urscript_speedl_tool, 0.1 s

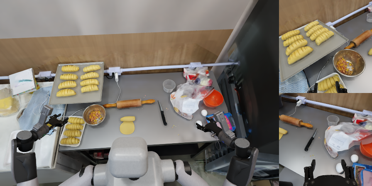R 382 916 379, -37 57 73, 89 -1 46, 70. L -479 929 415, 25 63 74, 88 16 -44, 49. Camera 1144, 0 84 54, 100 0 0

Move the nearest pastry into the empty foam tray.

speedl(in_tool([0.000, 0.000, 0.000, 0.00, 0.00, 0.00]), a=5) # right
rq_move(0) # right
speedl(in_tool([-0.077, 0.056, -0.005, -0.15, -0.18, 0.76]), a=5) # left
rq_move(77) # left
